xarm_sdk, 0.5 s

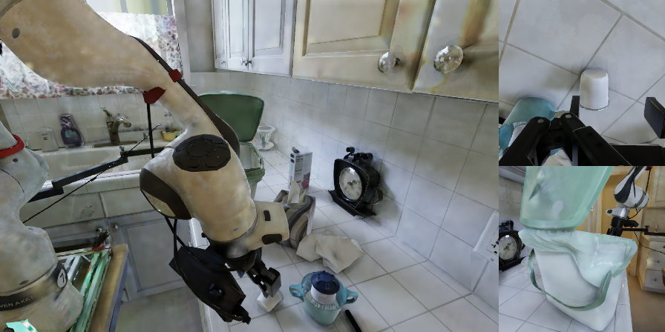R 454 -153 98, 27 18 -95, -50 87 2, 66. Camera 333 -498 520, 28 88 -40, 95 -30 0
arm.set_servo_cartesian([454.1, -152.7, 97.7, 178.8, 19.0, -150.4])
arm.set_gripper_position(641)

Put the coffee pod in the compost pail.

arm.set_servo_cartesian([464.0, -161.4, 94.8, 180.0, 19.7, -149.6])
arm.set_gripper_position(637)
